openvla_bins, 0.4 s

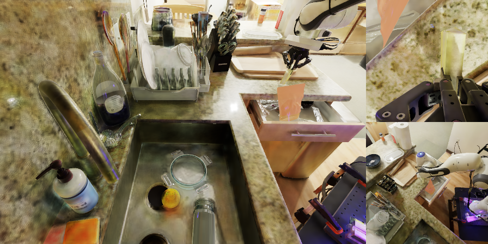R 538 -255 890, -2 73 68, -76 -46 47, 10. Camera 494, 2 -73 -68

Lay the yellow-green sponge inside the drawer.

128 129 129 128 128 128 0
